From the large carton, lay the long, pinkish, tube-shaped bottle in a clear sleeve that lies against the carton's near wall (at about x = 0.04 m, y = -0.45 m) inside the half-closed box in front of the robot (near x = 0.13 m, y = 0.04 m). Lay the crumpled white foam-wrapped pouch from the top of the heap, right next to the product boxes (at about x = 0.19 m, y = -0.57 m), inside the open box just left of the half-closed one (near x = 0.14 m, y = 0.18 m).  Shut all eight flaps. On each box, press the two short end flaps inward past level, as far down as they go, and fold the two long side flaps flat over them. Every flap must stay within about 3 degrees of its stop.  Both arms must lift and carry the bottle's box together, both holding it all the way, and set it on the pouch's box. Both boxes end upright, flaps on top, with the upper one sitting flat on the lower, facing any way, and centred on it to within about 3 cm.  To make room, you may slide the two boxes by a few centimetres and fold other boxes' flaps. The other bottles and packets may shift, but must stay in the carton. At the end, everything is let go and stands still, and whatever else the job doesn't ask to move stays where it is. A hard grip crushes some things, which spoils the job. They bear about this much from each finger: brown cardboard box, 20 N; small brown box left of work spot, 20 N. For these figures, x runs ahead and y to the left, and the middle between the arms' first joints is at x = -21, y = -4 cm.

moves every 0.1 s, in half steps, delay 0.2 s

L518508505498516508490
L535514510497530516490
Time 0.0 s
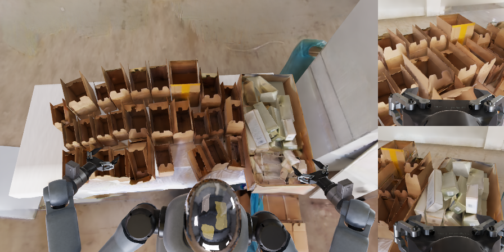C567 R631764312474559577595501532103e616734172 L408767325537560571590494458104e402731187

Re506458492 L551522516495544524479e436430551
Re508444490 L559526517495552530484e427422569
R502504498 L563530517494556532475
L563528519493556530482
Re506452494 L563526519493556530475
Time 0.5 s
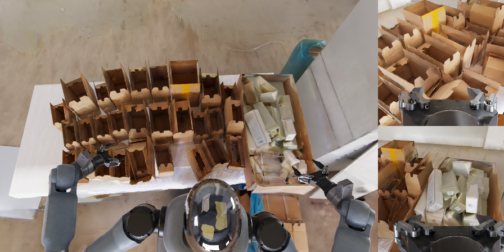C567 R632764312474559576595501532103e617729171 L421773329547572551565511425077e389720201

Re508438492 L561526519495556530483
R502504498 L563526519495556530475
L563526519494556532482
Re504456498 L563524519495556530475
Re506448498 L563524519495556530483
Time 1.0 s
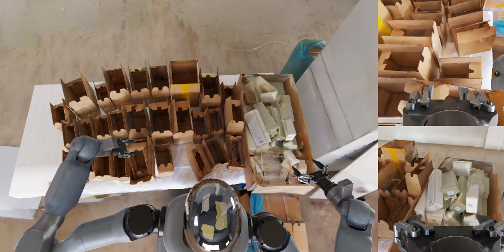C567 R631764312474559576595501532103e619723171 L437780334542588522514518403040e377714232

R500524496492484496494 L563526515493556530476
R498542496486470495494 L565526513495558530483
R502562496480456493485 L570530509497554528480
R502576494476446491488 L580534504497550524488
R506582494474444491481 L596542494501544518500
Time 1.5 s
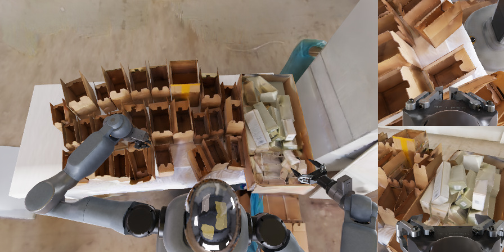C567 R630771311461567564586500552095e628715180 L454787338521598502459511409004e378712269

R506584492474444491487 L610546489505538514500
R504584492474444491481 L615548477505538512500
R500584492472444493487 L615548471504538510500e579476614
R500584492472444493481 L613550469506538510500e593468614
R500586492474442493487 L609544475509538514500
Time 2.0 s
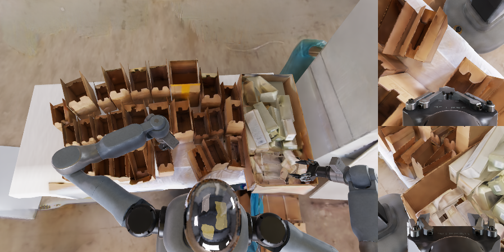C567 R631792309446582518547512587067e647710211 L482799335509600500428506431000e395712301

R498586492474442493481 L611546473507536514500
R496586490474442493487 L611548475505536512500
R494574490478452495485 L589540482504530510500e621482568
R492562490480462497491 L571532487504522508500e604474547
R496534492490480500495 L532514502504510504500
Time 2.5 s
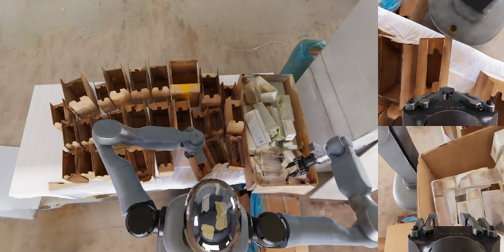C567 R631812308457586472501532595042e654711243 L511811328499600505409501458000e421709324

R494514498 L508504504
R492510494 L498500504
R488510495
R488510495
R488510495
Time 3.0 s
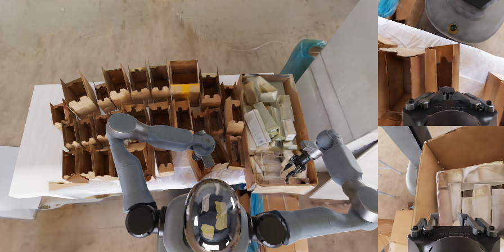C567 R632815308462585464493536593037e653710254 L515813327498600507407500463000e432707329

R492508494
R494504498
hold
hold
hold
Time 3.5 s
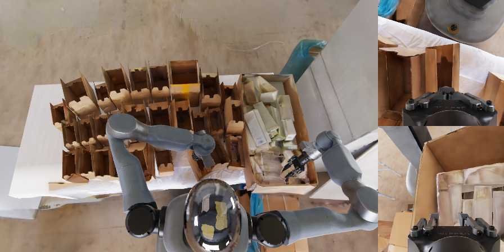C567 R631816307460584464493536593037e652710255 L515813328498600507407500463000e433708329

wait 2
R498504498498500500500 L498528502498500506500
R496508496494498500500 L496554502495498512500
R494510496492496498500 L496566498493498514500
R496510494492496498500 L494564500495498512500e551514516
R496510494492498500500 L484534495496500508500e524494507
R498508496492498500500 L474504491
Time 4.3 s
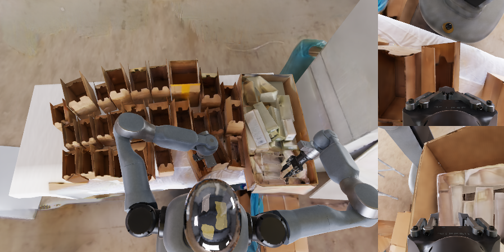C567 R629818306461583460491540591037e652710259 L514825328489599503408491461000e437710331

R496510494490496498500 L469490487
R496512494488496499500 L465492480500502498500
R494516494486496499500 L465492480502502494500
R496518494486496497500 L467494480502502494500e457478484
R494516494486494499500 L496500490507502484500e457490484
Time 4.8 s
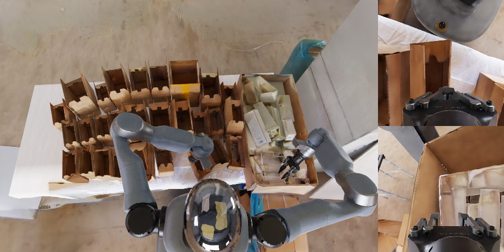C567 R627821305461579452488548587037e649709268 L506824326490599503408492461000e433709329

R494518490486494499500 L524506503511502473500
R500516492486496497500 L540514506514500459500
R498516492488496499500e469496558 L555518509520502449500
R502512494490496498500 L540512500512502463500
R502508498492496496500 L532504493505502478500
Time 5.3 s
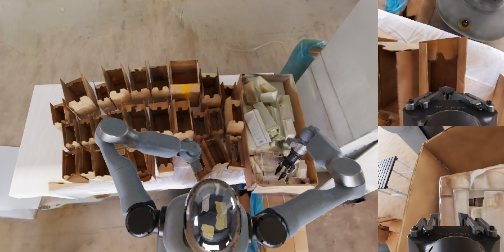C567 R624826303463572441485557580037e643709282 L513826330520596518411526463000e420711323

R500510494492496498500 L536492504505500486500
R498510492492498498500 L534486504502500492500
R502510494492498498500 L540486508498502502500
R500508494492498498500e466498546 L543490514496502510500
R504504496494496496500 L543490520497502512500
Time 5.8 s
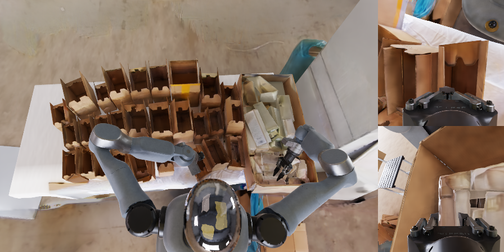C567 R622828303465569436483562576037e638710290 L521825331530594519414535463000e417715322

R508500500 L539492520497500512500
R504498502 L525494515498500506500
R504498500 L510496508
R504498500
hold
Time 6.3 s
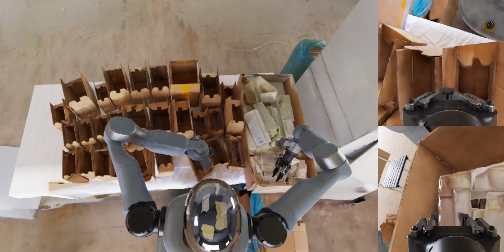C567 R622829303466567434483564575037e634709295 L528823334523596517411528463000e428714328

hold
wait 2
L479506489495500514500
L457510482491500528500
L441516481490500541500
L427522475486500551500
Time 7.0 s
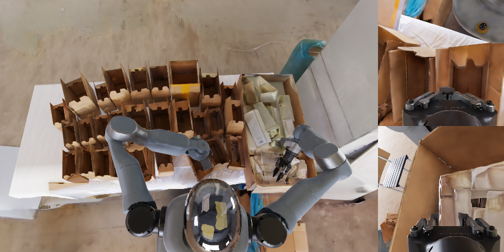C567 R623829302467567434483564574037e634709295 L523824331513598513409517462000e433713329

L441540485484500549500
L456556496486498543500
L466572502488498537500
L474578503489500531500
L482576505495498518500
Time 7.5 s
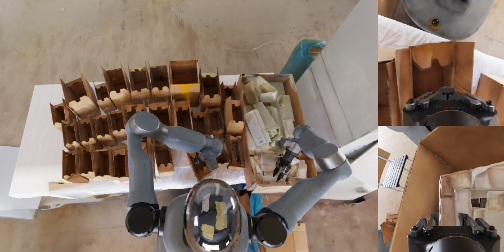C567 R623829302467567434483565574037e634709295 L509836326472596499411474464000e452714334

L486572507498498508500
L484550505
L484532503e510508500
L480514503e498494500
L472504505
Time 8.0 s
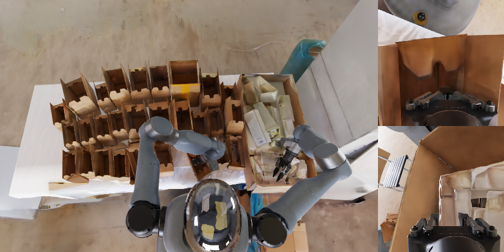C567 R623829302467567434483565574037e634709295 L505851326464593496414465464000e461723334

L470500503
L468500499
L486478501500500498500
L506456500502500494500
L524440503509500482500
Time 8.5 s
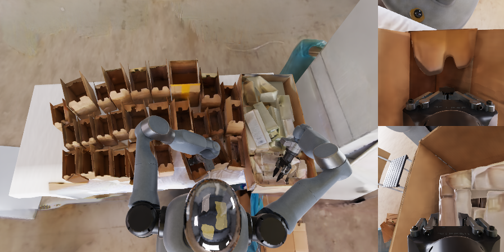C567 R623829302467567434483565574037e634709295 L499850327464593496414465464000e455720334

L528438503513500473500
L538428504520502459500
L550418508527504445500
L540430498522504453500
L532446491516502463500
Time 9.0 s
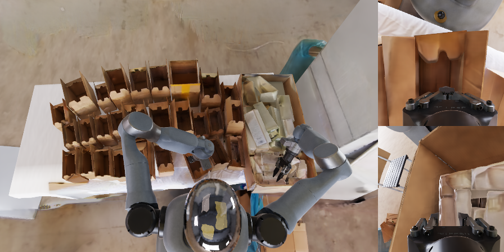C567 R623829302467567434483565574037e634709295 L508832332495599513408500460000e440710331

L518472493509502480500
L504492492
hold
hold
hold
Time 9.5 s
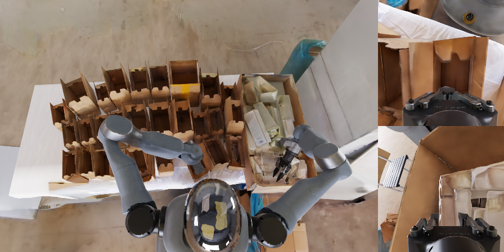C567 R623829302467567434483565574037e634709295 L512826331511597520409518462000e428708327

R498510490 L502504502510508506500
R493520482 L502510506519514513500
R489524476 L504520504531524523500
R491522474e491498512 L504526510541530526500
R493516480e487494517 L502526500537528526500e518644501
R495510486 L500532496533522522500e526632497
R495508486 L502542504519514513500e524580497
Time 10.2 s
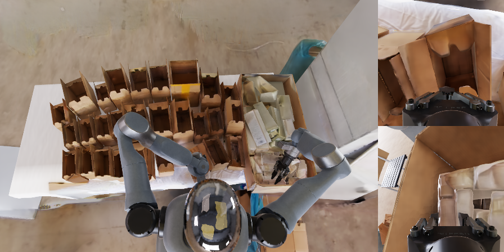C567 R621833299467568434483564575037e633709296 L513829335501589546401508486000e440714331

R497506486 L499552512
R497506488498500502485e487498517 L494542532
R498506490498500502485e481498521 L491538528
R498508492498500500489 L491512520
R498508492500502500490 L491488516
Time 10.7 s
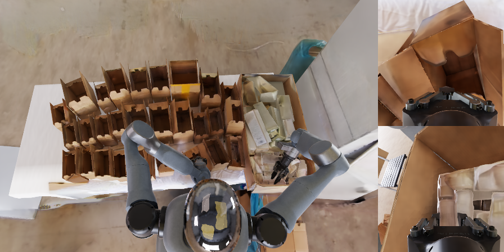C567 R620834298467567434482564575032e631708299 L514839339500585553400504493000e442729330

R498494494500502500490 L495472516
R498478496500502500491e496476502 L495470512
R498464500e494466502 L491468514
R500460502 L487466517
R496454508506500502490 L483464521
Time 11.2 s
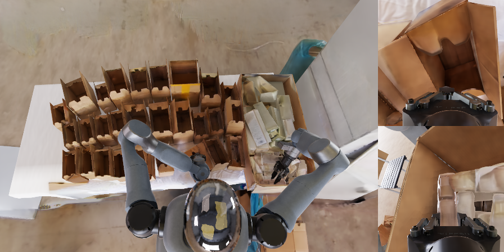C567 R620830298466568435483564575032e630703299 L512834343499585553400503493000e438726330

R495450512510502502490 L483464523
R489438521520504503490 L483472529e478466495
R483430529528506503490e517406441 L484478533e478468495
R479422531532506504490e517404429 L480486533
R477422529532506504490 L480490533
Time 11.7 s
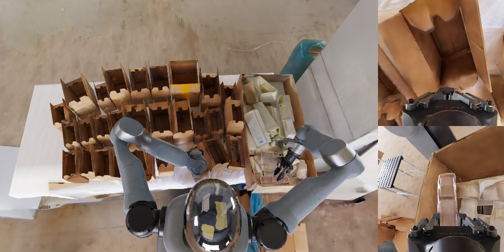C567 R619816303465576445485553583032e633689290 L507826349499585553400503493000e431718329

R469432525530502505490 L485470513490496500500
R461442526528498505490 L490448490478492501500
R449454524528492507490 L489432482472492499500
R445462521528488507490 L481432479466492500500
R427472517528480507490 L457452488480492499500e453446472
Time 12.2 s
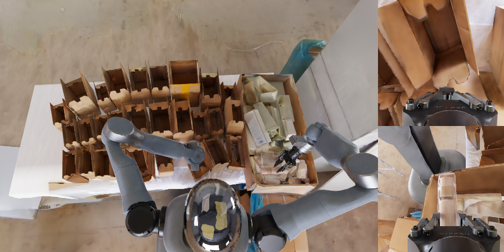C567 R612799311463587468483528595032e637671272 L503817349496592539401501489000e423711325

R415480520530474507490 L438470501496492498500e446450464
R405482518530470507490 L399490489496494500500
R401482521532470506490 L381496490494494498500
R399484521532470506490e513508475 L379502490494492498500
R397486519532470506490e515516483 L391500491496492500500e420488414
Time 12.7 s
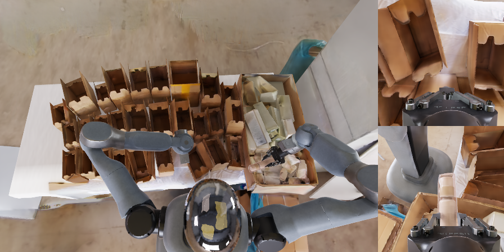C567 R593794318465593485461500592032e637666264 L483810346495596528402500483000e407703314

R395490521532470506490 L422514494496494500500e451494442
R397492519530468507490 L448524500498496498500
R403498515526462501490 L470548505
R407502516524460493490 L482568509
R405508516522460491490e462492576 L491558512
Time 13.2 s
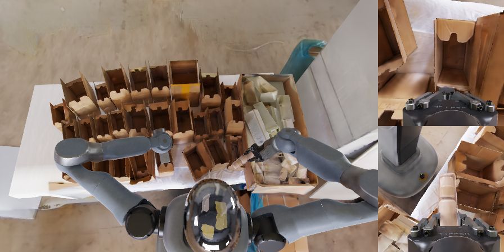C567 R569792324465594502436475573032e636666266 L465815346495596526402501479000e393703300

R407514516520458489490e456496582 L491540518
R407516516520456489490 L491520528
R407516518520456489490 L489510531
R409518518519458487490 L490502535
R409520520519458487490 L492500534
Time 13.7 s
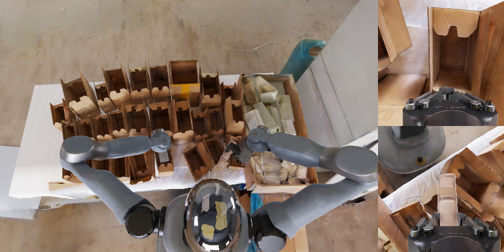C567 R546795330474596510412472537032e622663286 L463824351495597525402501478000e394706301

R409520522520456489490e417506574 L489480513500498496500
R411520522522458489490e417512568 L486460491498500492500
R411518522521460487490 L480432467495500486500
R409518520519458487490 L478412455495500480500
R415516524520460489490e428530549 L476404453495500478500
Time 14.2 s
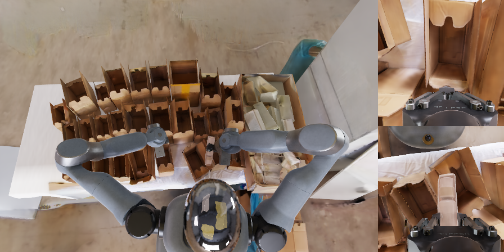C567 R524801336481596520402481495032e600664305 L459817351500597522403505478000e389705293

R421516524518464489490e448542544 L478406453495502478500
R429516517514470491490 L482424467497502484500
R439512513512474493490 L485444477499500488500
R468506507508486498490e491528518 L493470488500500494500
R488502503e517526511 L498490498
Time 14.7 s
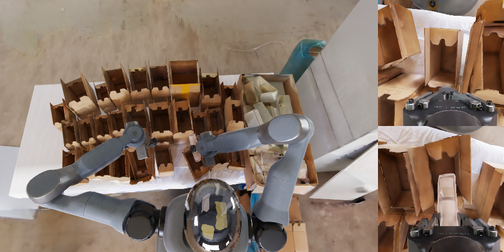C567 R505805341483594529407495463032e583669314 L454797340517597518405520478000e377706268

R498502496
R496498498
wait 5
R502524496504498500490
R504548492510496500490
R509572478514496497490e500582534
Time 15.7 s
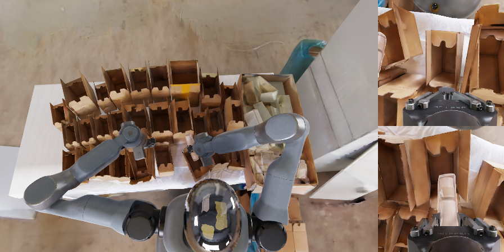C567 R503806343481593532408495461032e582675318 L453795340517597518405521478000e376707265

R509580478516494499490e506602538
R508572462506496502490
R516556461
R516544459e523566511
R520542457e536576508
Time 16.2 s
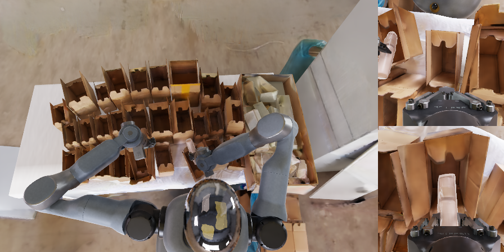C567 R506822337480589541409499458032e582690323 L453795340517597518405521478000e376707265

R516546455492502498490
R512544461490500496490
R511552479479500489490e518554501
R505562488467500484490e516564501
R498560508463504484490
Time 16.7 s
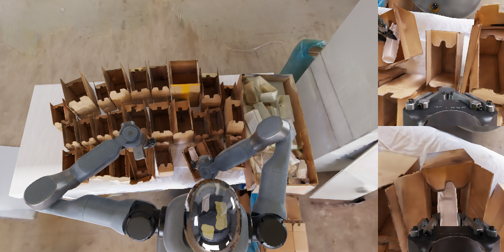C567 R510832328484592535410500457032e585702325 L453795340517597518405521478000e376707265

R497558512463502484490
R493552514465502484490e470558505
R495550514463502482490e464566504
R495544512467502486490
R495534518475502487490
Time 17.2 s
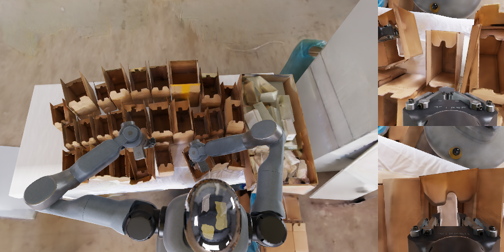C567 R511849326502600495410500456031e581716326 L453795340517597518405521478000e376707265

R499520512486502493490
R499508512
hold
hold
hold
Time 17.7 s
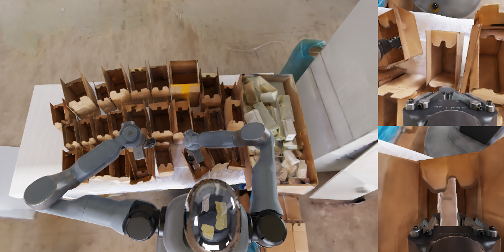C567 R510853328507598484410500457031e574723326 L453795340517597518405521478000e376707265

hold
R500502498500500500514
R500500498500500500506
hold
hold
hold
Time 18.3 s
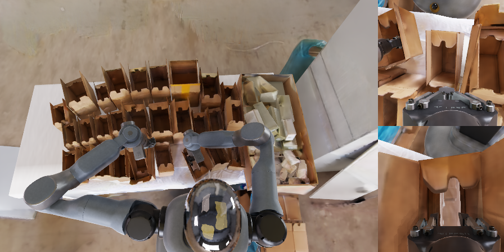C567 R510853328507598484410500457038e574723326 L453795340517597518405521478000e376707265

hold
hold
R500474500504500502500
R500446502508500504500
R500416504512500505500
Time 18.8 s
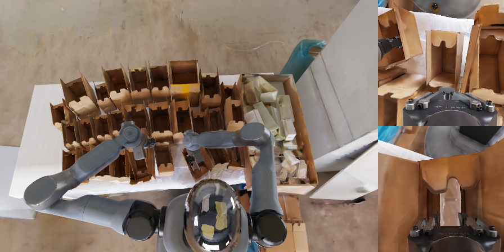C567 R510852327507599485410500457037e576721326 L453795340517597518405521478000e376707265

R498402502512500505500e556450493
R498396498512498507500e560456489
R496398498512498507500
R508410498512502505505
R518426499512504507505e559466481
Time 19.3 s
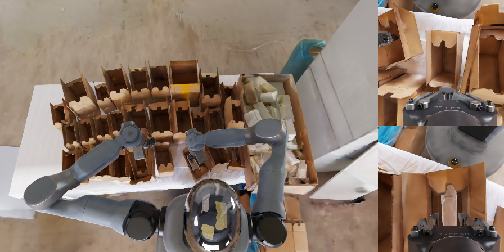C567 R510828328502600496409500458037e588709324 L453795340517597518405521478000e376707265

R550444498510514506500e585480470
R570452495508522506500
R594452494510526508512
R608450493512530509512
R614450489512532507508
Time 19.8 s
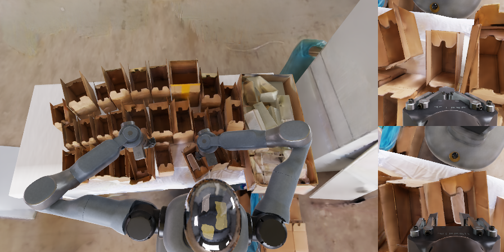C567 R524813328497600506404499472045e608700314 L453795340517597518405521478000e376707265

R612450489512532507500
R614454491512532507511
R616460491512532509510
R618470488508518500507
R619476486504504492500
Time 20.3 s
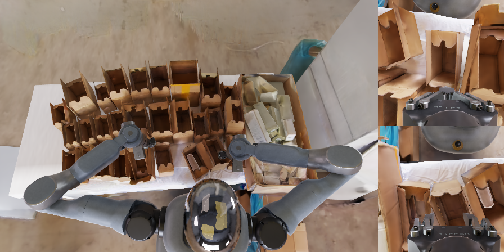C567 R555801327493598519400493502061e638697286 L453795340517597518405521478000e376707265

R622484494503496488508
R624492494501494484507
R624496492501492484505
R626498496501492484500
R626500494501494484507
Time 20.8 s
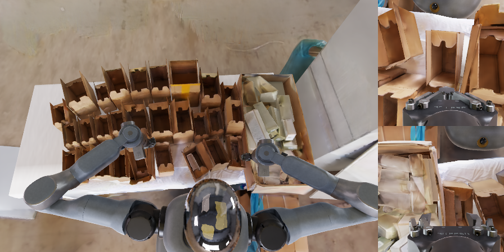C567 R586798324504598521400505497069e651701256 L453795340517597518405521478000e376707265

R578502500502496490507
R576500494500500492505
R554494497500498494500e489410484
R602496501501496488500e479378477 L528510507498500504500
R642500505503494482500e473374469 L557520515496502506500
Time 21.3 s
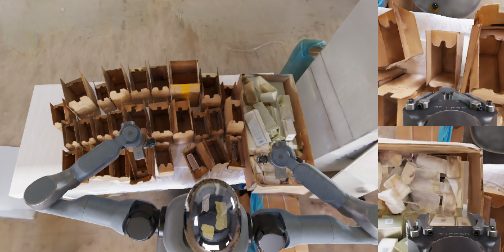C567 R604799323511597521401513491075e652700242 L453795340517597518405521478000e379705270

R667514512505492478500e477408473 L587532522494504510500
R661526520505490476500e483450489 L602540531493502512500
R623538526503490480500 L612542533491502512500
R598544531503488484500 L610542537493500514500
R569562527500494492500e502512542 L610542539495502514500
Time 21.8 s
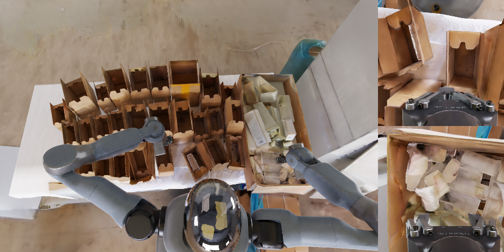C567 R636804328525593527407530481076e649684241 L477803345509599512403511480000e395698298

R549570524e501512556 L610542539493502512500
R537564520 L588534536494500510500
R527560515 L570526535496498508500
R514534507e494496536 L533514522498498506500
R508510500e493482522 L509504512
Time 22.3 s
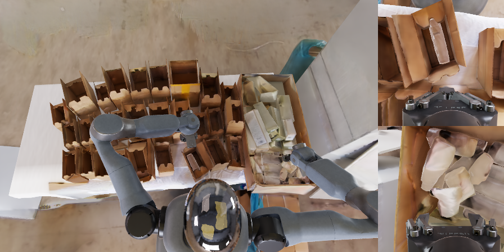C567 R647819334527592528408533478076e650688249 L503812352498600506402499482000e422698324

R506498502 L496502506
L498502504
L498502502
L498502502
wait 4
R506518506 L492520506
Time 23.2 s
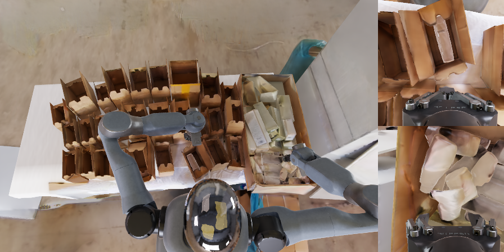C567 R648821334527592528408533479076e649688255 L504812354497600506402498482000e428700327

R512538509 L487540513
R516542505e488496553 L488556509
R514538505e485492555 L494560506
R514534507 L502544496
R514536505 L506526490
R512534505 L521510471498500496500
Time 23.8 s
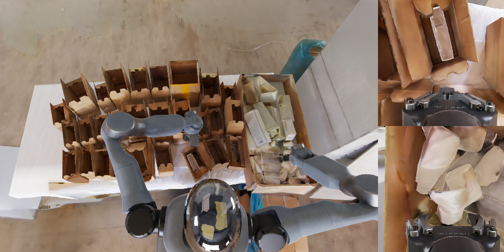C567 R651830337527592528408533479076e648689263 L502824356496600506402498482000e429705328

R512534503 L528504449494500496500
R508522498 L533512442492502496500
R504510492 L534524448492502496500
R500506490 L524536463494500496500
R500506490 L517540475496500496500
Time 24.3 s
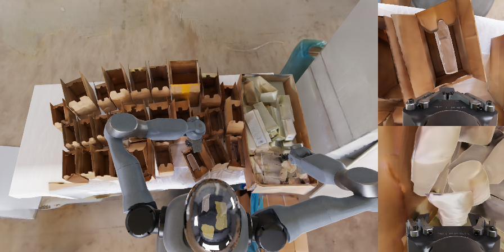C567 R653835340527592529408534479076e647691269 L507828346498600502402499481000e431709329

R500504492 L508540490
R500504492 L502538498
R500504492 L502522500
R500504492 L502508500
R500504492
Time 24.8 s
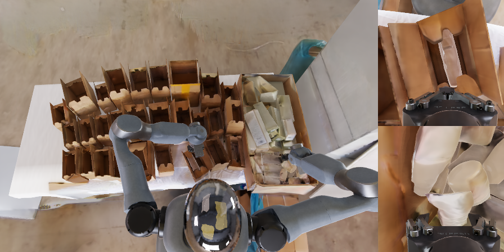C567 R653835340527592529408534479076e647691269 L509837343500600500402500481000e433714330

R500504492
R500504492
R500504492
R500504492
R500504492
R500504492
R500504492
R500504492
